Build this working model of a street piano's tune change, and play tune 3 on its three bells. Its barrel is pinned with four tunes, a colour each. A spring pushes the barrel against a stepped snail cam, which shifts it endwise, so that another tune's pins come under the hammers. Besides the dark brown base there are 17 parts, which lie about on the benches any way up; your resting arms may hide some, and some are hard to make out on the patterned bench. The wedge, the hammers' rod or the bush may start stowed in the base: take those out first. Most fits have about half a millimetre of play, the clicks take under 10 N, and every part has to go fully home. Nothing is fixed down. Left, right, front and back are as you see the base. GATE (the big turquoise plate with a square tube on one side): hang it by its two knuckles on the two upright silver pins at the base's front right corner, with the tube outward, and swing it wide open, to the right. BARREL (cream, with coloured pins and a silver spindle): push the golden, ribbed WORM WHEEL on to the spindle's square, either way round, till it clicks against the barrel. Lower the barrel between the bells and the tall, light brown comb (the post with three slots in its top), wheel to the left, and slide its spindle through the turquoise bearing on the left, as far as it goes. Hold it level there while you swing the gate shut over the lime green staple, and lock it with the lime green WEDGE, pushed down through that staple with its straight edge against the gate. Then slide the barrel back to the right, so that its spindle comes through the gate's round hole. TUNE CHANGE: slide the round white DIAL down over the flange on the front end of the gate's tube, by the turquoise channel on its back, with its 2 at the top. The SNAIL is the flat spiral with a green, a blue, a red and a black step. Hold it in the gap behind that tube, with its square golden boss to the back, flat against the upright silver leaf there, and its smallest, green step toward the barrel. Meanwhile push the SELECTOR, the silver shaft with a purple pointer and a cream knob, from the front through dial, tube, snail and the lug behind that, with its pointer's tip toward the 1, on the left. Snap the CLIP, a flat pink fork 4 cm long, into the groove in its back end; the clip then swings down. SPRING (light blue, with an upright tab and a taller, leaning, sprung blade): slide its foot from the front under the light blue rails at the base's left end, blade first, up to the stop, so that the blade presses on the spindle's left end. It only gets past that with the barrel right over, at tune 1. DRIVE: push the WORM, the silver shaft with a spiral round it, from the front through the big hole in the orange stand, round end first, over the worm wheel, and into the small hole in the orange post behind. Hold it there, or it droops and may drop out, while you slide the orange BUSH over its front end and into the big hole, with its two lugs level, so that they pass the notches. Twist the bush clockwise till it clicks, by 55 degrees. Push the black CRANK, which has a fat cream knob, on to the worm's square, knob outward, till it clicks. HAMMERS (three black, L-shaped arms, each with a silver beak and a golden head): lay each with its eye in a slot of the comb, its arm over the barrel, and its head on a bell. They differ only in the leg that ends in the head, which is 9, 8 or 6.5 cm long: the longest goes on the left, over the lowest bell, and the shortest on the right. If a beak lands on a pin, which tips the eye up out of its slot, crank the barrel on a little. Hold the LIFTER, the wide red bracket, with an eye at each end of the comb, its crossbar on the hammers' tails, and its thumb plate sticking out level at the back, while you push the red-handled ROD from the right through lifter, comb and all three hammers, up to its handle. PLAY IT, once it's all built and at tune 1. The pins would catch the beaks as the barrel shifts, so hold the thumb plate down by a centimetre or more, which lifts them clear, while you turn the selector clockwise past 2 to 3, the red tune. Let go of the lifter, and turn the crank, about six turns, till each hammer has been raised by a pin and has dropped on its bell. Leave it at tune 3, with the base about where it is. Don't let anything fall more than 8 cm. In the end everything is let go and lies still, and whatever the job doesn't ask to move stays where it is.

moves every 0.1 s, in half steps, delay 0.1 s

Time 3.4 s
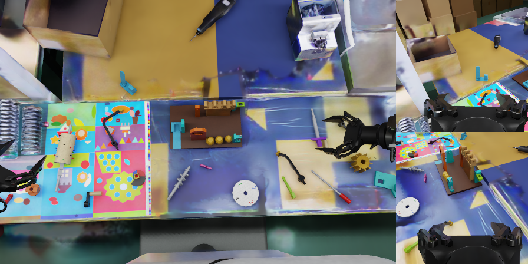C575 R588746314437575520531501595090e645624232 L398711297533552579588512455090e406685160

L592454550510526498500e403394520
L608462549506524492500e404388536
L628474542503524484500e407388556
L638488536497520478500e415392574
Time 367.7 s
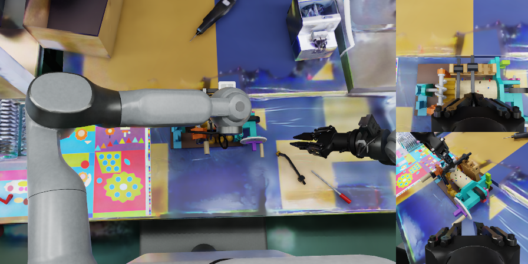C575 R570747309435573519550522584025e647635225 L519753328498596527600501505007e436646298

R558512505516484493500
R546510502512488495500 Le492518496
R528506499506494496500 Le492518496
R524506497506494496500 L500504496
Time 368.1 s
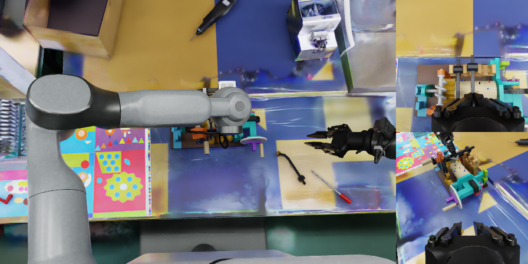C575 R580748310436574520540510591025e647636223 L518753329498596527600501505007e435648297

R522504499508492496500
R524506501506496496500
R520504499504496498500
R518504499504496498500
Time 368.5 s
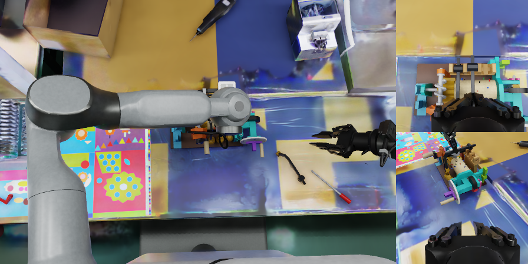C575 R584749310436574521535505593025e647636222 L518754328498596527600501505007e435648297

R516506499
R512504499502498498500
R512504497502496498500
R514504497502496498500
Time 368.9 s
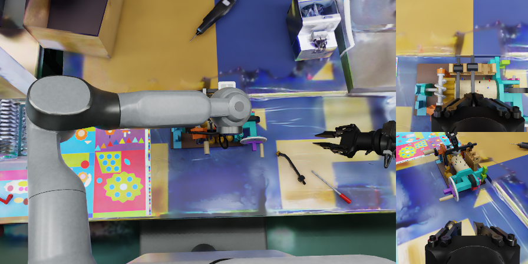C575 R586749311437574521533502594025e647636222 L518754328498596527600501505007e435649297

R512506499
R506504498
R502504496
R502504496
